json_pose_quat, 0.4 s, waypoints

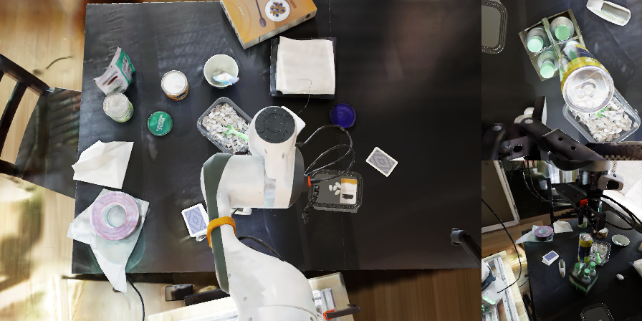R 453 -118 339, -1 0 -100, 9 100 0, 88. Camera 283 -24 1352, 18 -4 -98, -20 -98 0
{"arm": {"position": [0.453, -0.118, 0.339], "rotation": [0.003, -0.047, -0.999, 0.000], "gripper": 0.088}}

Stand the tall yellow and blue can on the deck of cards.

{"arm": {"position": [0.454, -0.118, 0.280], "rotation": [0.005, -0.044, -0.999, -0.001]}}
